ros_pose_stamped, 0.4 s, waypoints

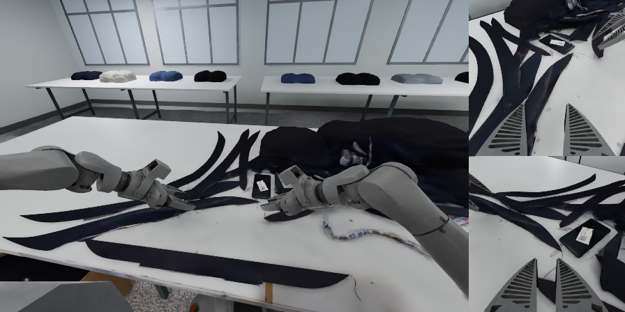R 273 -85 71, 52 49 -70, 68 -73 0, 35. L 283 217 87, 44 -52 -73, -80 -59 -6, 74. Base. Camera -235 27 593, 85 1 -52, 0 -100 -2
right_pose: {position: {x: 0.2731, y: -0.0848, z: 0.0712}, orientation: {x: -0.857, y: -0.339, z: -0.361, w: 0.143}}
right_gripper: {position: 0.0354}
left_pose: {position: {x: 0.2825, y: 0.2165, z: 0.0872}, orientation: {x: 0.827, y: -0.429, z: 0.337, w: 0.140}}
left_gripper: {position: 0.0736}
base: {forward: 0.0000, left: 0.0000, turn_left: 0.000}

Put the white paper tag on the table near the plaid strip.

right_pose: {position: {x: 0.3301, y: -0.0928, z: 0.0698}, orientation: {x: -0.890, y: -0.244, z: -0.371, w: 0.099}}
right_gripper: {position: 0.0372}
left_pose: {position: {x: 0.3198, y: 0.1773, z: 0.0903}, orientation: {x: 0.863, y: -0.321, z: 0.372, w: 0.115}}
left_gripper: {position: 0.0902}
